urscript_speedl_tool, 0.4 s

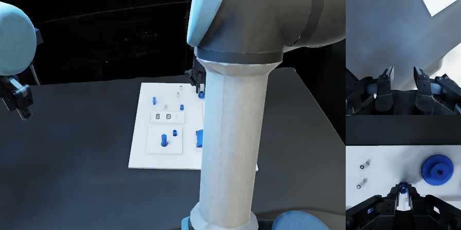R 106 674 753, 0 100 0, 100 0 -3, 14. L -317 412 406, -2 100 0, 82 2 -57, 36. Camera 723, 0 73 68, 100 0 0

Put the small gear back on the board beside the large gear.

speedl(in_tool([0.000, 0.000, 0.013, 0.00, 0.01, 0.00]), a=5) # right
rq_move(255) # right
speedl(in_tool([0.000, 0.000, 0.000, 0.00, 0.00, 0.00]), a=5) # left
rq_move(148) # left
